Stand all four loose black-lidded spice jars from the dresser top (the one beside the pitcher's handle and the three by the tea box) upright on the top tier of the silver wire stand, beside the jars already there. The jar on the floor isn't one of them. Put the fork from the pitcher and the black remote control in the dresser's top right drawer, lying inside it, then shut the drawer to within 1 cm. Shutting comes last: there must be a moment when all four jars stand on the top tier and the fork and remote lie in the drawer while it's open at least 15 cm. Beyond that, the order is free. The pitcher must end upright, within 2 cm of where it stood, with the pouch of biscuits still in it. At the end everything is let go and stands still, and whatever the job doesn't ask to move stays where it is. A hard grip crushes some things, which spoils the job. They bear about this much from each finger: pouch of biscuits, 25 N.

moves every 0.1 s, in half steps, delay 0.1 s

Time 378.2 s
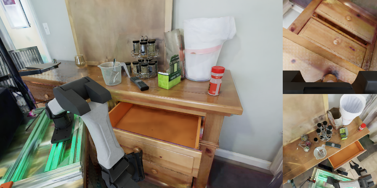C529 R487637357542558570412544517039

hold
R497500505
R497500505
R499500504
R499500504
R499500504
R499500504
R499500504
R499500504
hold
R499500502500500500526
R498500500500502500526
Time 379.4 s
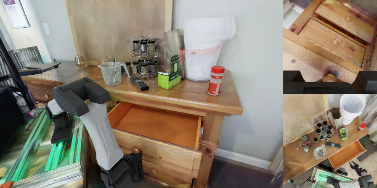C529 R487637356542558570412544517039

R498500500500502500526
R505500497500502498508
R516498492497502495500
R516498490496502493500
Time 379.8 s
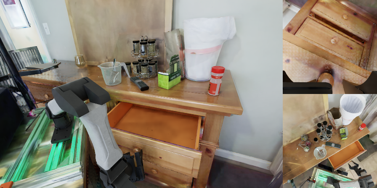C529 R484638357540558571410541517065

R516498490496502493500
R516498490497502495500
R513496493
R511496493
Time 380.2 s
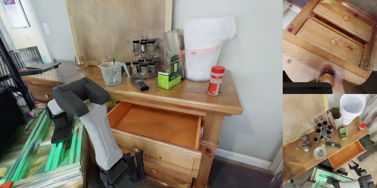C529 R485638357541559570411542517065

R486478485501496498500
R463460476501490496500
R457450478497480488500
R456444480491472480500
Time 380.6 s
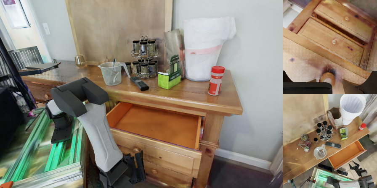C529 R484636355541558571411544515065

R463442493484462471500
R468444502481456466500
R467446508481452466500
R466450511481452466500
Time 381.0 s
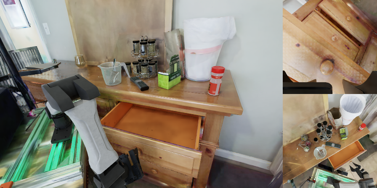C529 R479629352538556574418557498065

R464450511481450466500
R463448509481452466500
R465448507481452466500
R466450504481452466500
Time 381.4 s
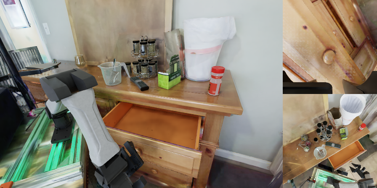C529 R475623354531557576431569477065

R465450507481452466500
R465452507481452466500
R465450507481452466500
R463450507481452468500
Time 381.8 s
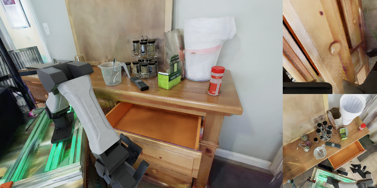C529 R473617354526558577448576460065

R463450516483454467500
R464448521486456469500
R474440544490456469500
R482432560492456469500
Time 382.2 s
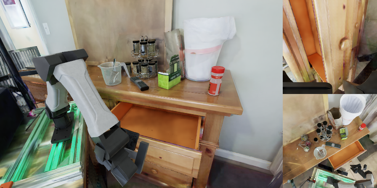C529 R470610356521561577471579445065

R491426577494456467500
R495420586496458466500
R497418587498460468500
R498420589500462467500
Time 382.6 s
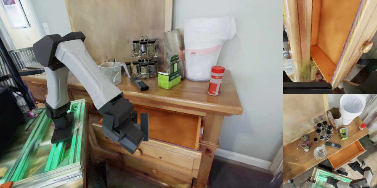C529 R471599368512563577502577437065

R498420589500462469500
R494422590500464469500
R495422588500464469500
R497422585498464469500
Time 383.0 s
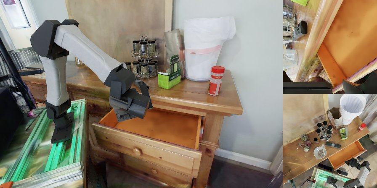C529 R472589380507564577525574437065

R500422582498462469500
R504420581498462468500
R507418579497462464500
R503420578495462464500
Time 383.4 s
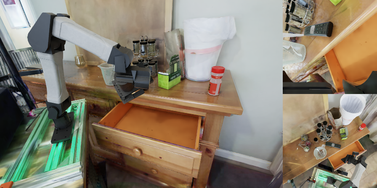C529 R473577396500565576551565444065

R504426573495462464500
R507434568495460464500
R509458553496460466500
R514478540497460466500
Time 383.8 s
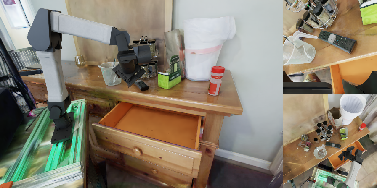C529 R475567408497565576571555456065

R516502529498460468500
R518516524498458468500
R522526523498456468500
R527524526497454464500
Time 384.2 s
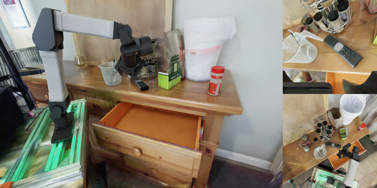C529 R478566414493565575588540474065

R530520528498452461500
R532518527500452459500
R532520527500452459500
R529522526498452461500
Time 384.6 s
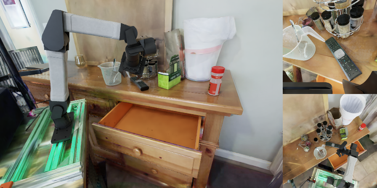C529 R482569420488566574597523495065

R528522528499454463500
R528522528499456465500
R522520523498458468500
R519518520499462471500
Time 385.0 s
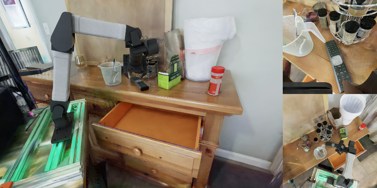C529 R486571424484567572599508514065

R517516516498468476500
R508512508498478484500
R505512505497482486500
R506512507497482488500
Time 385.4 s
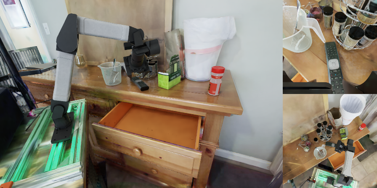C529 R489572427482568571596497527065

R509514510497480486500
R509514512497480486500
R506514509495480489500
R503512503496486493500
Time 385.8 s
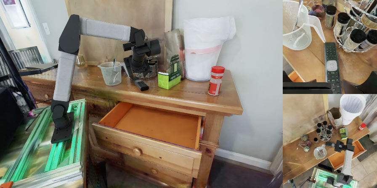C529 R490573429481569570594491534065

R502510500497490495500
R497510497496494499500
R497510497496494499500
R495510497496496501500
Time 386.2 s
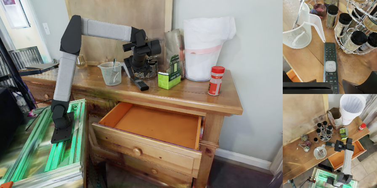C529 R491574430481570569592488537065

R495510497496496501500
R495508497
R497506497
hold
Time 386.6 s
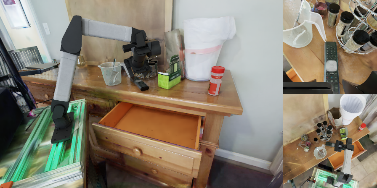C529 R490575430479571568591489539065

hold
hold
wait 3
R502516518497500505506
R503528530495500512506
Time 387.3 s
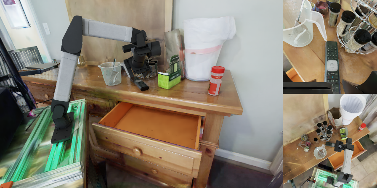C529 R490575430479571567591489540065

R502532532495500512500
R497536528495500514500
R494530518495504512500
R500524516496504509500
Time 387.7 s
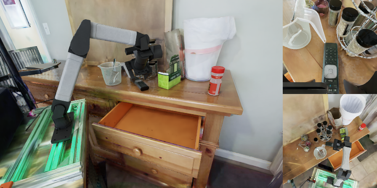C529 R491581435473571565591495542070

R501518514496504507500
R503516514497504505500
R501516510499504504500
R500516508499504504500
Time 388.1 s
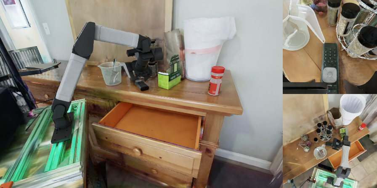C529 R490583437472571564591499542070

R501520510
R499524511497504505500
R496522509497502505500
R497518505499502504500
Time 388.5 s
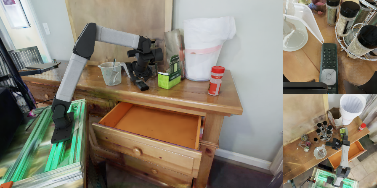C529 R490585438471571564591499542070

R499514502
R500510500
R500508500
R500510500
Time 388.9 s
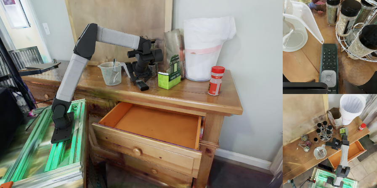C529 R490585439471571564591499542070

R498510499
R496508499
R496508499
R496504499
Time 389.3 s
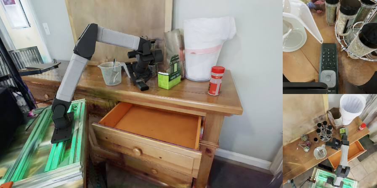C529 R490586439471571564591500541070

hold
hold
hold
hold
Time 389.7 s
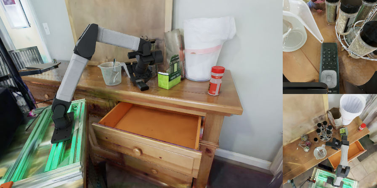C529 R490587438471571564591501541070

hold
R500496502500500500460
R500496502500500500460
R500496500500500500460
R500496500500500500460
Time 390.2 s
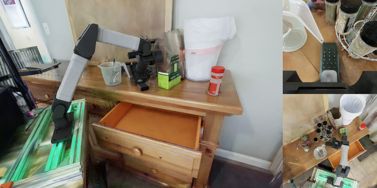C529 R490587438471571564591501541045

R500496500500500500460
R500496500500500500460
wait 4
R501490481500500502490
R505482464499498504490
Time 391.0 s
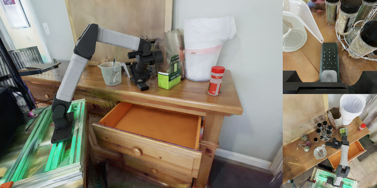C529 R490587438470571563591502541045

R518468448500502502490
R534456438501508498490
R535456442502520493490
R531462453502530493490
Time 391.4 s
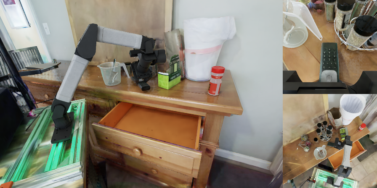C529 R494583429473571564593504536045

R516466467504540491490
R512460472503548489490
R510454475503554487490
R518454475504556484490
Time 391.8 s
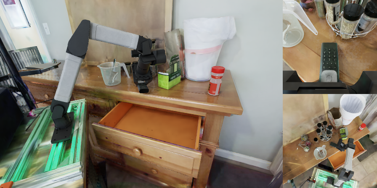C529 R492582424484572568598507516045

R523460469504558484490
R524468465503560487490
R522470466501560487490
R522468466500558485490
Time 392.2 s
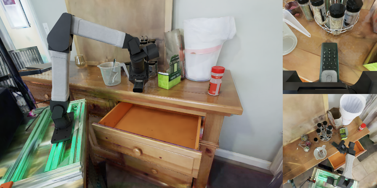C529 R491579420501572569599506492045

R520466464500558485490
R518466458502558485490
R515472447502560485490
R511476437503560487490
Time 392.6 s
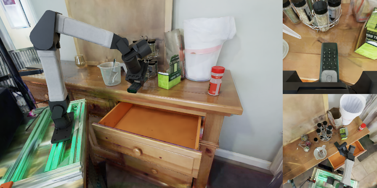C529 R490578414522574564593505463045

R511480429501558487490
R510480425500558485490
R508482424500558485490
R505484422500558485490
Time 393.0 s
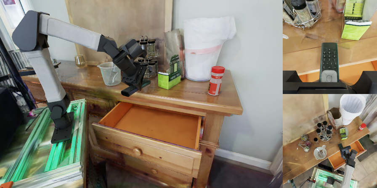C529 R488578403538574555579504439045

R505484422501558487490
R505484422499558486490
R507484422499558486490
R507484420498558484490
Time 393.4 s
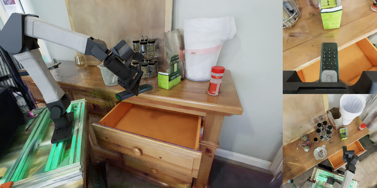C529 R486578393550575543562504421045

R520492423500558484490
R529500427499560482490
R552518446499556482490
R568532458499554480490
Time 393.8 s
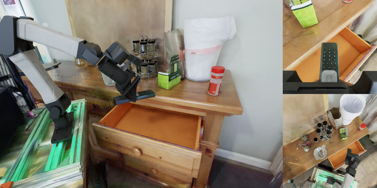C529 R486581381562574525535502406045

R571526472501546479490
R576536475499544480490
R578538480499544480490
R577534485501540479490
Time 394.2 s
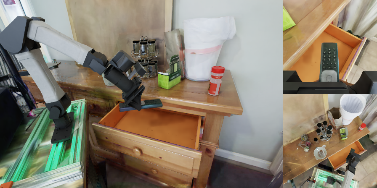C529 R493589378566574512517501401045

R574542481499542482490
R573544479499542482490
R569540480499540482490
R572538482499542482490
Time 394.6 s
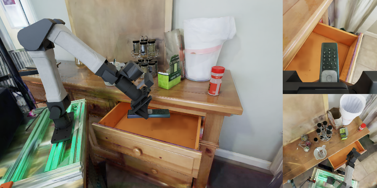C529 R501603376566575498497500400045

R580530482499544480490
R586520482498540478490
R591520483498540478490
R589524484498540478490
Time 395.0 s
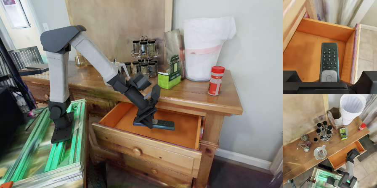C529 R507613375564576487482498402045

R583526485498538478490
R574536490499532480490
R566542492499526480490
R562540493499522480490
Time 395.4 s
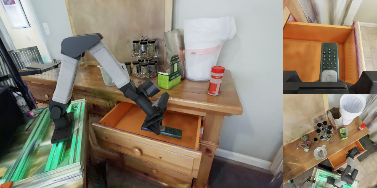C529 R516624373562575476466498406045

R550546495499514482490
R541548498500508484490
R537546499500506484490
R535526499498504484490
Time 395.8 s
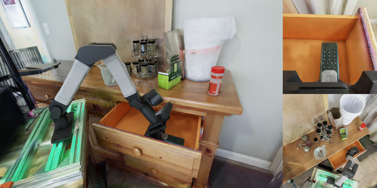C529 R518637373560575473462498408045

R533516500498504484490
R535508499498502482490
R537508501498502482490
R531508500498502484490
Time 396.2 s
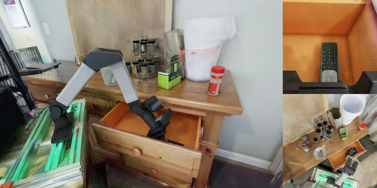C529 R518643373561575473461499408045

R527500499499502486490
R526496498499502486490
R527494499499502486490
R527498499499502486490
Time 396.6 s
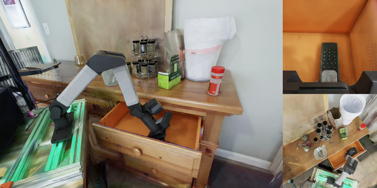C529 R518646373561575473461499408045

R524500498497502488490
R524502498497502488490
R520500499498502490490
R516498498498502490490
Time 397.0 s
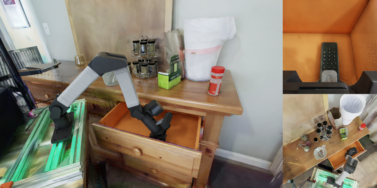C529 R519648373562574473461499408045

R512496497498502492490
R512496497498502492490
R512496497498502492490
R512494497498502492490
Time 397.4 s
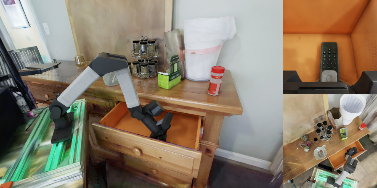C529 R519648373563573473461500408045

R510494498497502495490
R508494498
R506494499
R506494500
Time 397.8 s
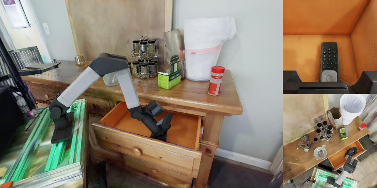C529 R520648373564572472461499408045

R504496499
R504498499
hold
hold
